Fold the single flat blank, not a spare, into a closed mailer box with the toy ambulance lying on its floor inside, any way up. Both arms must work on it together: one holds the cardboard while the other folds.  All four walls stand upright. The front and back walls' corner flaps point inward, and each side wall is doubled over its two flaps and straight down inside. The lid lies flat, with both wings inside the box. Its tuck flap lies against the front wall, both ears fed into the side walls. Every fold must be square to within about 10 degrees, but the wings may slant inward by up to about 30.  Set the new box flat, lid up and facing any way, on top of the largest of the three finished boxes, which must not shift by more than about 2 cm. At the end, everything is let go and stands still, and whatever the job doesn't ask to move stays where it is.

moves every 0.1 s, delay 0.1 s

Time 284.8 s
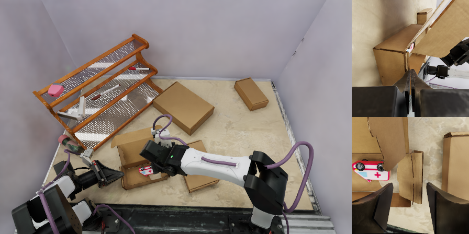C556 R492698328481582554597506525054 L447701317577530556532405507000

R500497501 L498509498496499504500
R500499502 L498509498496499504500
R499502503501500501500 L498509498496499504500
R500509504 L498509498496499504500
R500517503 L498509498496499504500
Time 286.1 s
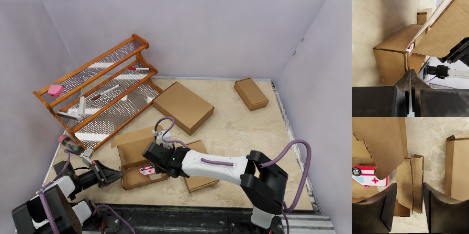C556 R491702329479581555596508525042 L447701317577530556532405507000

R492515497500500499490 L498509498496499504500
R492512499500501500493 L498509498496499504500
R494511499500501500488 L498509498496499504500
R498512498500501499492 L498509498496499504500
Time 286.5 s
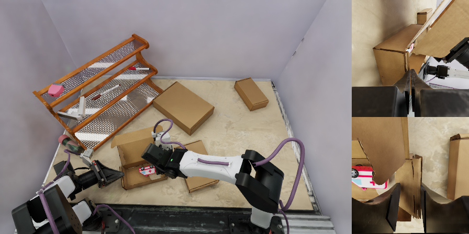C556 R491705329479581555596507526030 L447701317577530556532405507000

R500512498500501498487 L498509498496499504500
R501513498499501498492 L498509498496499504500
R502512498499500498487 L498509498496499504500
R500512497499500499492 L498509498496499504500
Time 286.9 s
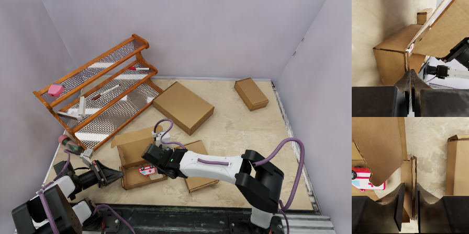C556 R491705329481581556597506525017 L447701317577530556532405507000

R501512497498500499490 L498509498496499504500
R500510497498499500495 L498509498496499504500
R500510497498499500495 L498509498496499504500
R500510496 L498508498496499504500
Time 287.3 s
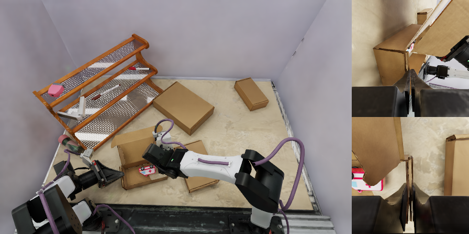C556 R492705330481581556597506525008 L447701317577530556532406507000

R499510495 L498509498496499504500
R499510495 L498508498496499504500
R499510495 L498509498496499504500
R499510495 L498509498496499504500
R499510495 L498509498496499504500
R500510496 L498508498496499504500
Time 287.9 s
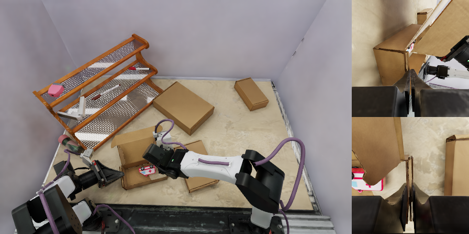C556 R492706330480581556597506525008 L447701317577530556532406507000

R500509497 L498509498496499504500
R501509497 L498509498496499504500
R501509497 L498509498496499504500
R501509497 L498509498496499503500
R501509497 L498509498496499504500
R501509497 L498509498496499504500
R501509497 L498508498496499504500
R501509497 L498508498496499504500
R501509497 L498509498496499504500
R501509497 L498509498496499504500
R501509497 L498508498496499503500
R501508497 L498508498496499503500
R501508498 L498508498496499503500
R501506499 L498507499496499503500
R501504500 L498506500496499504500
R501503500498501498500 L498506503496500504500
R501502502 L498505506497500504500
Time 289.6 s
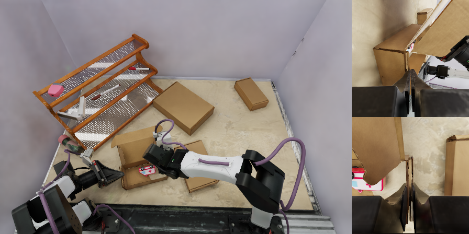C556 R492706330480580556597506525008 L447701317577530556532406507000

R502502504499503498500 L498505508497501503500
R502502505499503498500 L497505511497500503500
R503502506498504498500 L496505513498500503500
R503502507498505499500 L494504515499501505500
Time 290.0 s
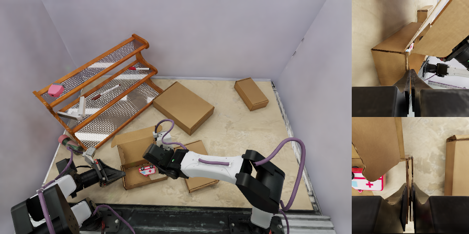C556 R492706330480580556597506525008 L448701318579531553531405508000

R504502509498505499500 L493504517500501506500
R504502510499506498500 L492504518501501506500
R505502512499507498500 L492504520502500507500
R505502513499508498500 L491503522503500507500
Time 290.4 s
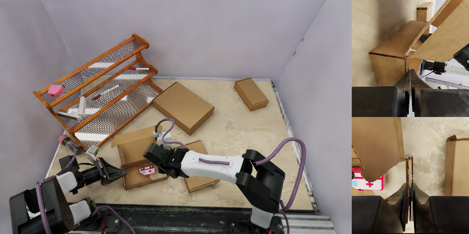C556 R492706330480581555597507525008 L450701319582531549530405511000

R506502514500508498500 L490503523504500508500
R506502515500509498500 L489503523504500508500
R506502515501509499500 L489503521505499508500
R506502515501509498500 L488504520506499509500
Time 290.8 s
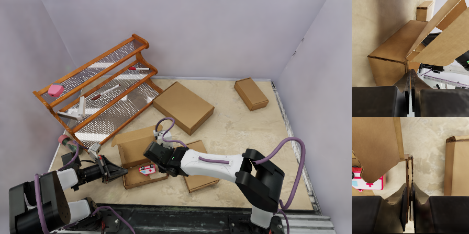C556 R492706330480582554597507524008 L450702320583531546529405512000

R506502514501508498500 L488505518506498509500
R506502514501508498500 L488505517506498509500
R506502513501508498500 L488505516506498509500
R506502513501508498500 L488505516506498509500
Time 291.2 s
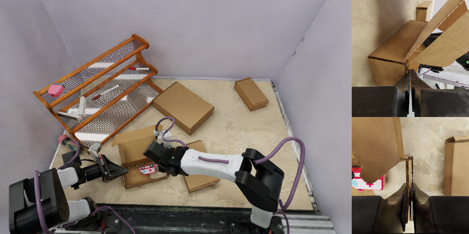C556 R492706331480582554597507524008 L451702321584531545528405512000

R506502513502508499500 L488505516506498509500
R506502512502507499500 L488505516506498509500
R505502510503506499500 L488505515505498509500
R505502510503506499500 L488505514505498509500
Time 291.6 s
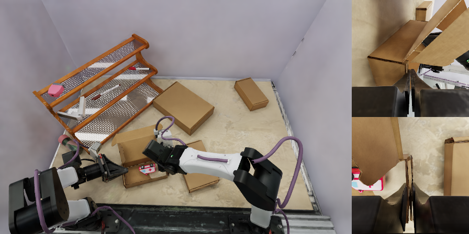C556 R492706331482583553597507522008 L450702321584530546528405511000

R506502510503505499500 L488505514505498509500
R506502510503505499500 L489505514505498509500
R505502509503504499500 L490505513505498509500
R505502509503504499500 L490505513505498509500
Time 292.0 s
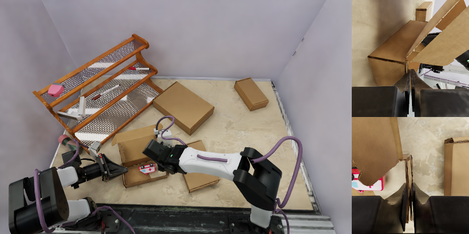C556 R492706331482583553597507521008 L450702322584530546529405511000

R505502509503504499500 L489505513505498509500
R505502509503504499500 L489505513505498509500
R506502509503504499500 L489505513505498509500
R506502509503504499500 L489505513505498509500
R505501509503504499500 L489505513505498509500
R506502509503504499500 L489505513505498509500
R505501509503504499500 L489505513505498509500
R505502509503504499500 L491504511504498509500
R505502509503504499500 L492503509503498508500
R505502509503504499500 L495500505503498508500
R506502509503504499500 L498498501503498508500
R505502508503504499500 L498495500502498506500
R505502508503503498500 L499493498500498503500
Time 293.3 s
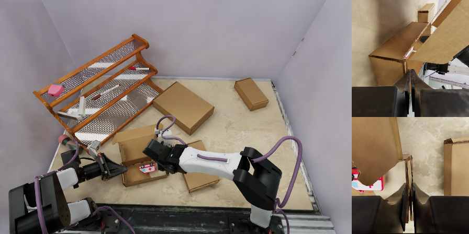C556 R492706332483583553598508520008 L450701322581534548535407506000

R505502507503503498500 L498491499497499499500
R505502506503502498500 L498490499497499497500
R505501507503502498500 L498490500497500497500
R505501507503502498500 L498489501498500496500
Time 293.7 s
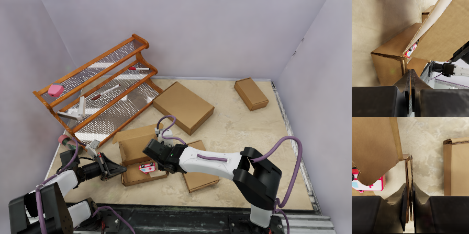C556 R492706332483583553598508519008 L449701322579537549540408506000

R505502507503502498500 L496489504499500496500
R505501507503502498500 L495489506500500496500
R505502506503502498500 L494488507500500496500
R505502506503502498500 L494488508501500496500
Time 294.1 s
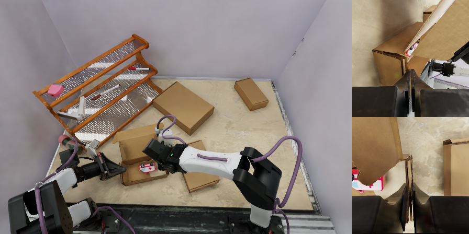C556 R492706332483583553598508519008 L448701322579539548540409508000

R505502505503501498500 L495488508502500496500
R505501504503501497500 L496488507502500496500
R504502503502500498500 L497488506502500496500
R504502502502500498500 L497488505502499496500
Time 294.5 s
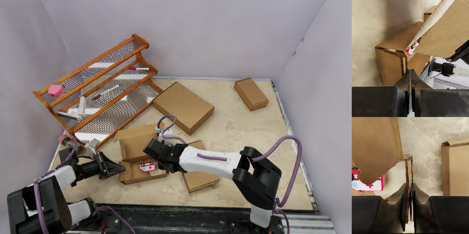C556 R493706333483582554598508517008 L447701323579539547540409509000

R504502502 L498488505502499496500
R504501501 L498488505502499495500
R504502500 L499488504502500495500
R501501494 L500488504502500496500
